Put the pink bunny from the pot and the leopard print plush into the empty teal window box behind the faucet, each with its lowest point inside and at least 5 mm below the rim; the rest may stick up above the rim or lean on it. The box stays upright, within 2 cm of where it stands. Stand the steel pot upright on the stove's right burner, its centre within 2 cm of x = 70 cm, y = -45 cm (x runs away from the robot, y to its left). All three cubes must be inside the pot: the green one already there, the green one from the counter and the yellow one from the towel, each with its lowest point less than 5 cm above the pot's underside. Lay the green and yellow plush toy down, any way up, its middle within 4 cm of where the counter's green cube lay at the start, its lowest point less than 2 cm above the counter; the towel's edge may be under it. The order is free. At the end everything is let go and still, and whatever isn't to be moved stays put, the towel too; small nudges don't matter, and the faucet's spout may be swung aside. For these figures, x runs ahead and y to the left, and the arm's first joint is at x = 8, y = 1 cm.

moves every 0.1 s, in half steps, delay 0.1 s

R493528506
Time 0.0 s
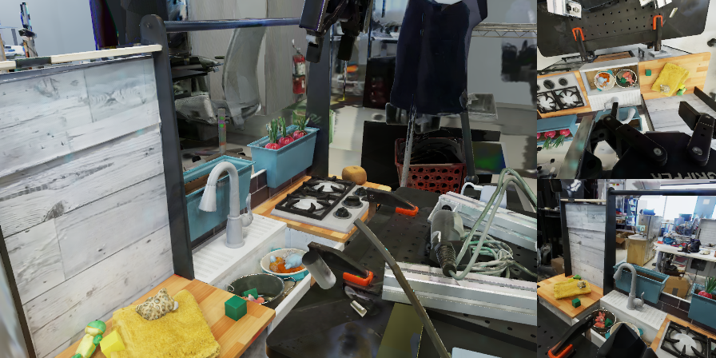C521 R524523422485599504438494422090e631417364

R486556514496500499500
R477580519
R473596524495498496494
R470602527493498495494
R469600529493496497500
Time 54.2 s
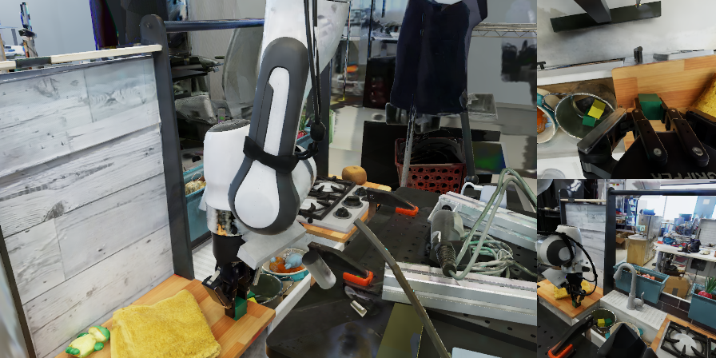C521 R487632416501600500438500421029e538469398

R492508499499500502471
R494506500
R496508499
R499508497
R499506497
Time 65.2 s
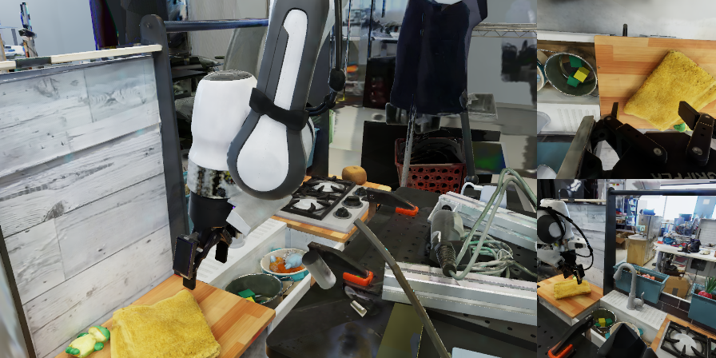C521 R473610409484599506453498412089e543454389

R420520479512498513500
R413526481514498514500
R401530478515498517500
R417530482512500513500
R414532479512500513500
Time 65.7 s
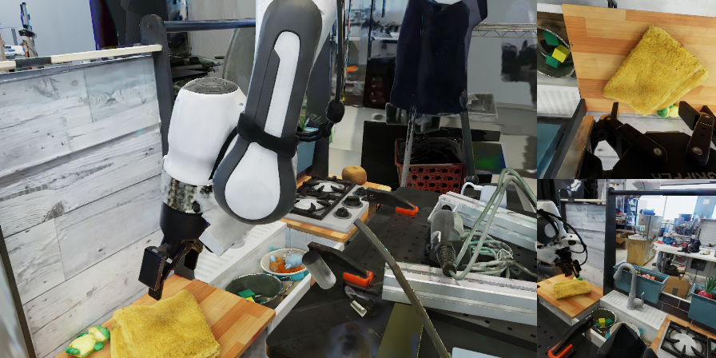C521 R460609402475596512456500410089e539459378

R409532479513498516500
R400532480513498516500
R414530483512498513500
R420530484510498513500
R427528489510500513500
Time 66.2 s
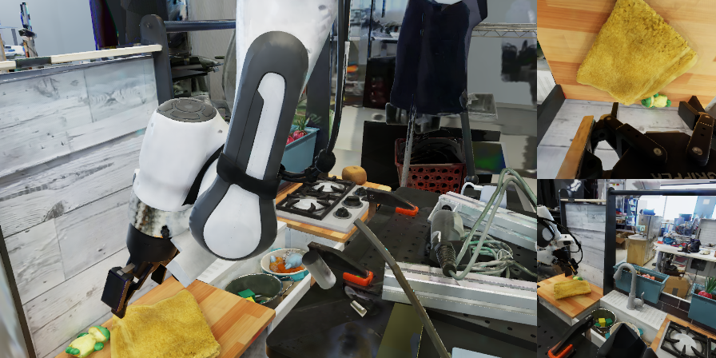C521 R447612395467593517457502410089e536467368

R434526493509500510500
R439526495509500510500
R448524497507500509500
R453522499506500507500
R460520499506500507500
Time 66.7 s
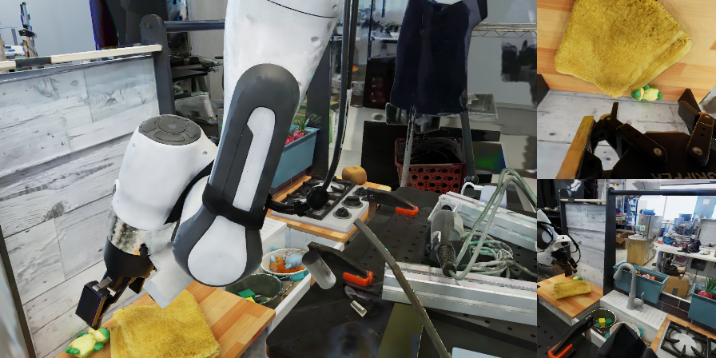C521 R439613392462590521458503409089e535474362

R461518500504500506500
R463518501504500506500
R464518499504500506500
R469518503505500504500
R475518503
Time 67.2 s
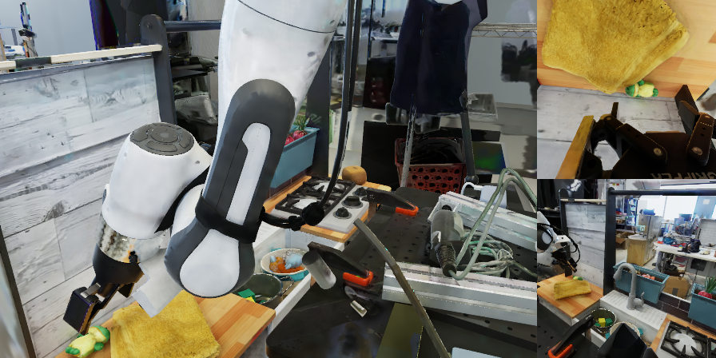C521 R436614390460589522459504409089e534477360

R481518505
R483516506
R484514509
R484514509
R487514506
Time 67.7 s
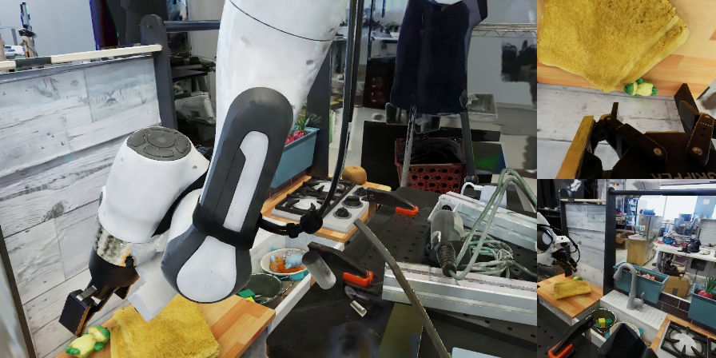C521 R434614390459588523458504409089e534479359

R492512503
R497508501
hold
hold
R502496501
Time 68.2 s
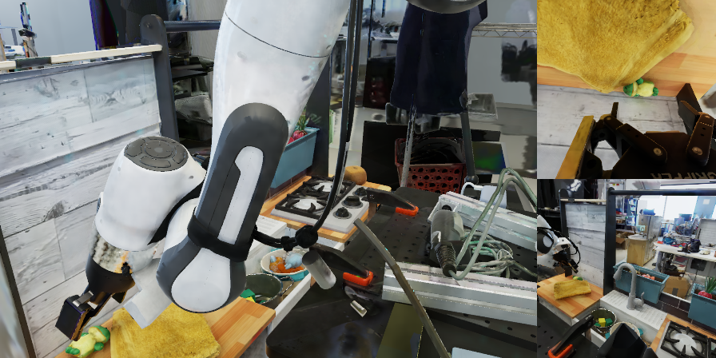C521 R432617391458588524458504409089e534482358

R504496501
R504496501
R504496500
R504496500
R503496499
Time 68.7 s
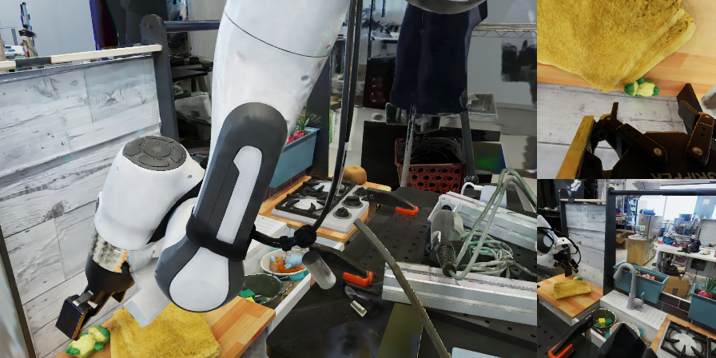C521 R432617391459588524459505409089e534483358

R503496499
R503496499
R489520506
R478546513
R464570520497498501500
R452590524
R453592522
R456584519
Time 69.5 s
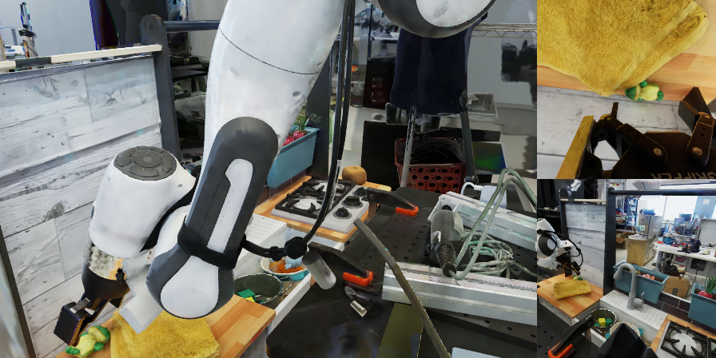C521 R430622393461589524459506409089e533488360

R464566509
R469550503
R475534499499498504460
R480524496497498503460
R486518499497498503460
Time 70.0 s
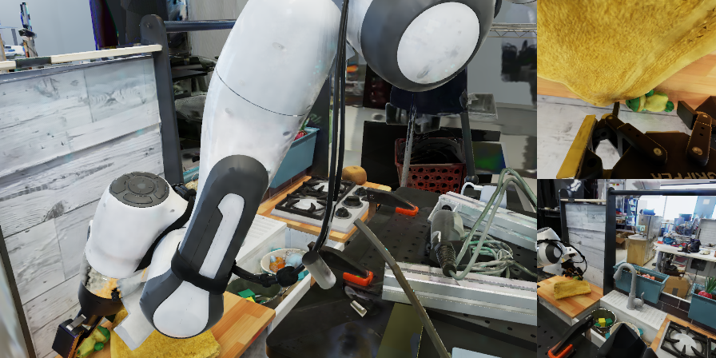C521 R426631396460588524459506409081e532499364

R489516500497500503460
R491516501497500501460
R494518500497500501460
R494516500497500501460
R496514499499498502460
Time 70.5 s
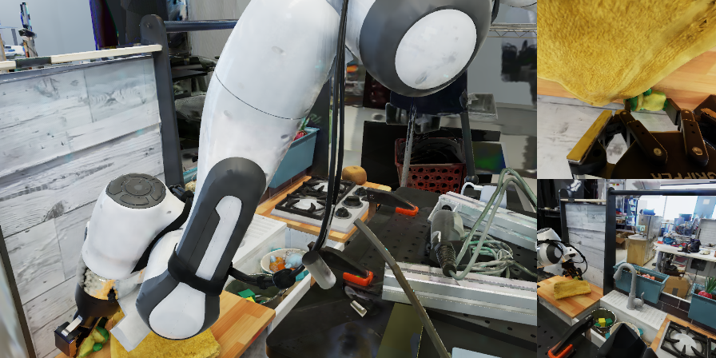C521 R425631396460588523459505409057e531500365

R498510499
R501510498
R501510498
R501510498
R509488495
R517468490
R526424484
R533380481
R533388483
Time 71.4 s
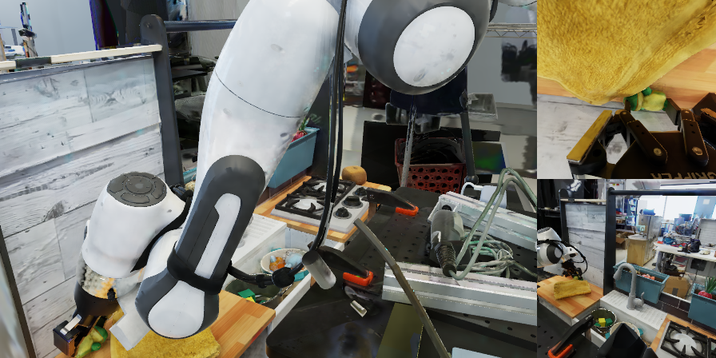C521 R424629395459588523460504409057e531498365

R534410485
R536442491
R536468495
R536480497
R532488500
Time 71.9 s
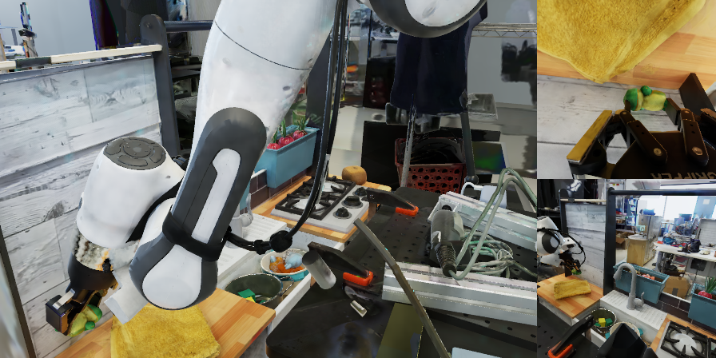C521 R425617393457588522460503408057e532487363

R533496504
R530506512
R523510513
R512510513
R502506507
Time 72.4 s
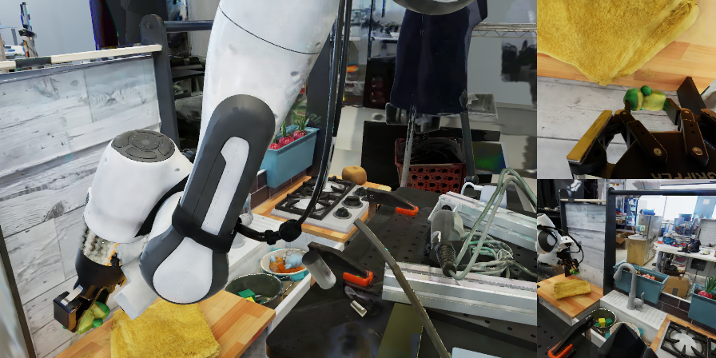C521 R429616393459588522460504408057e533483361

R495502502
R492500499
R493502497
R493502497
R494502500
R494502500
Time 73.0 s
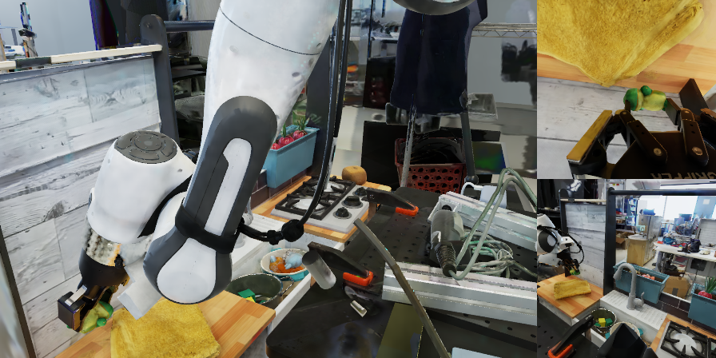C521 R429616393459588523460505408057e533483361

R493502502
R494502500
R496504500
R497506501
R499506502
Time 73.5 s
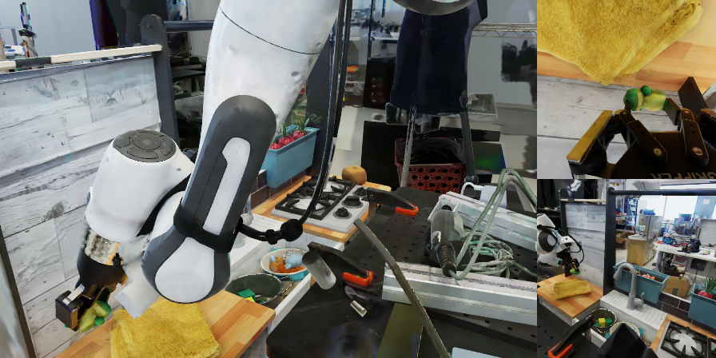C521 R429616393459588523460505408057e533483361

R499506502
R499506502
R499504502
hold
hold
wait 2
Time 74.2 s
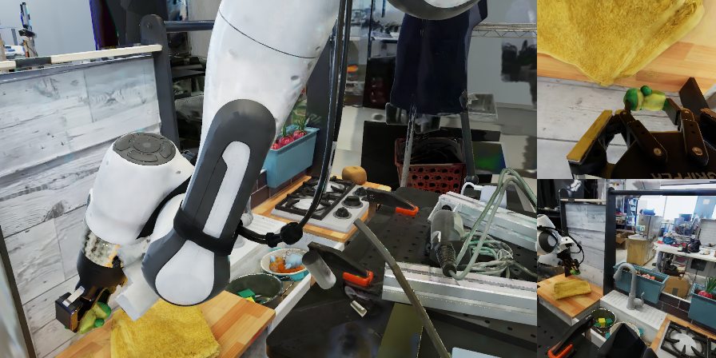C521 R428616393458588523460505408057e533484362

R528500511494488498490
R557500520491474494490
R567498522491470494490
R581486528488464493490
R592472523488458493490
R583466507487460495490
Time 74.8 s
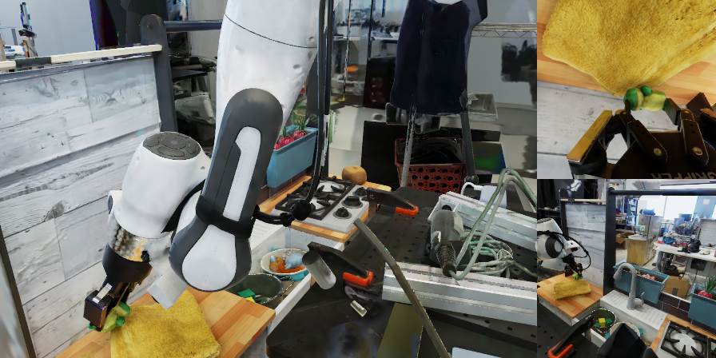C521 R436621399459590515471503404057e532481375

R590462505487458495490
R595464503487454495490
R586466495489458496490
R591466499488456497490
R594466502488454497490
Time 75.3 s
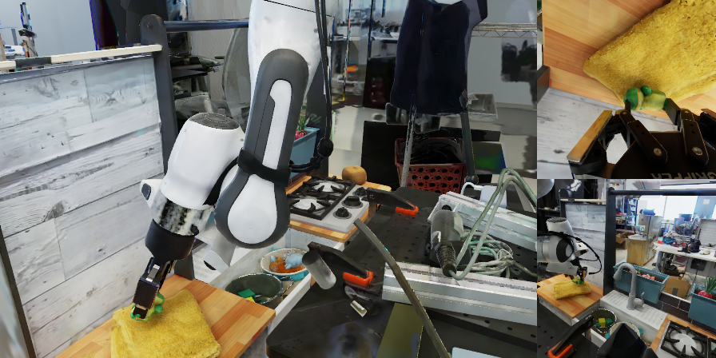C521 R450620405462593499493496400057e537474400

R585468497490458498490
R590470501489456496490
R595470503490454494490
R581468495491458494490
R585468501491454496490
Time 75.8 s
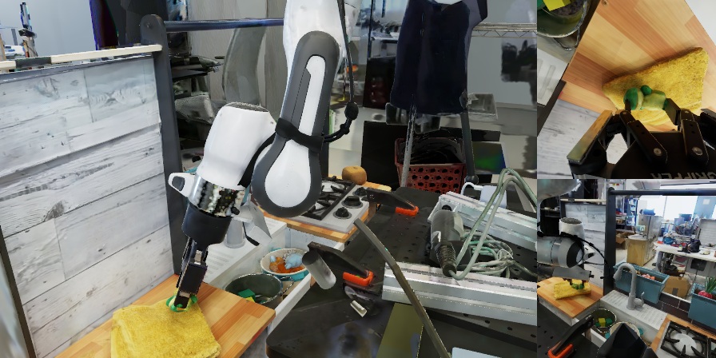C521 R465620410467593485515489402057e549472422

R590472501489450496490
R572474492491458496490
R567488494489460500490
R561504487489462500490
R546506477491468501490
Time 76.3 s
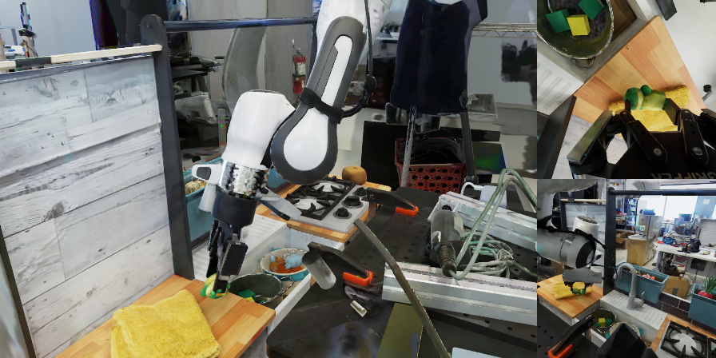C521 R479618416477594474534483408057e564472438

R526518472492476503490
R510522469496484505490
R500526468496486505490
R495526474498488506490
R492524482500488506490
